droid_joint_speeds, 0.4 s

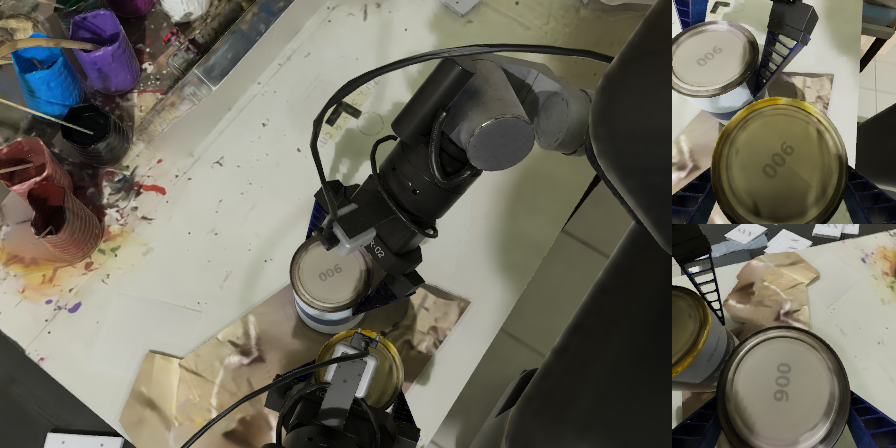R joints -12 -23 25 -118 -46 74 -127, 302 6 86, 20 68 -71, 96 -28 0, 97. L joints 13 46 -19 -134 61 57 135, 207 87 88, 19 -69 -70, -96 -26 -1, 97. Camera 139 222 937, 22 -30 -93, -81 -59 0

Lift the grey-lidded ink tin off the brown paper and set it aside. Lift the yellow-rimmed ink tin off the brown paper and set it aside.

[-0.04, -0.01, -0.03, -0.13, -0.01, 0.13, 0.11, 0.46, 0.00, 0.06, 0.07, -0.14, 0.02, 0.08, -0.13, 0.45]
